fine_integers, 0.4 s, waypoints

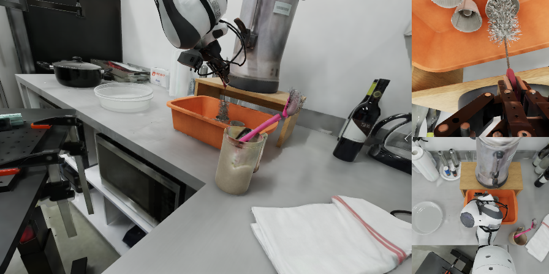R 708 117 208, 69 8 -72, -9 100 2, 9. Camera 318 -512 299, 43 80 -42, 90 -41 14
70792,11664,20811,-970,23788,684,894

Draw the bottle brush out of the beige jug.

70142,9072,26308,-1086,23842,588,24
